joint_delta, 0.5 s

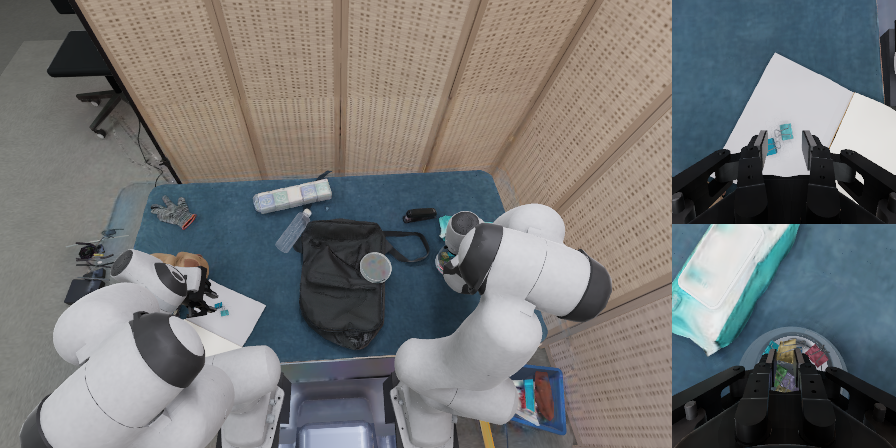R joints -24 10 -3 -149 -63 172 59, 430 -417 65, 18 -25 -95, -93 -37 -8, 17. L joints 14 -20 27 -169 -11 138 90, 248 382 115, 2 -34 -94, -100 -5 0, 34. Camera -96 2 1160, 51 0 -86, 0 -100 0

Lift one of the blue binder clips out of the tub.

R448503511480482583292490
